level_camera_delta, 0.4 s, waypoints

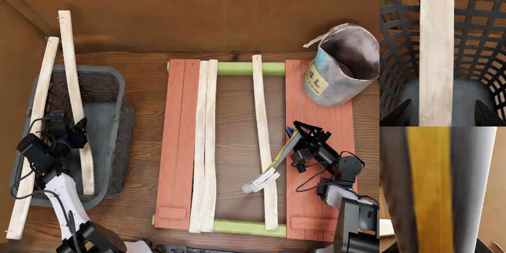R 196 934 242, -69 -7 72, 39 -87 30, 35. L -485 905 278, 5 50 86, 100 -3 -4, 52. Camera 1128, -12 96 26, 99 13 0

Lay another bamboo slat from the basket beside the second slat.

R496527478493479496465 L495499501501503501500
